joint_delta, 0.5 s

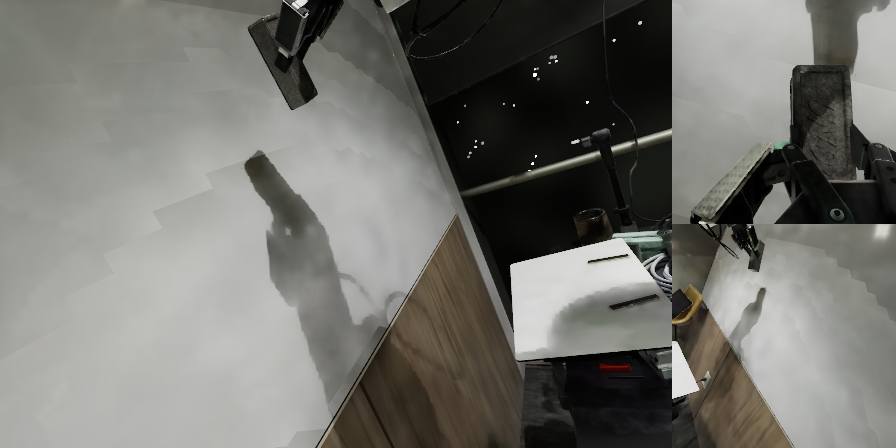R joints -21 -43 35 -145 -26 173 34, 532 162 588, 92 -11 -37, 1 97 -26, 44. Camera 247 609 428, 60 -78 -18, -76 -49 -43

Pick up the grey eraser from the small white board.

R520510488511516470491460
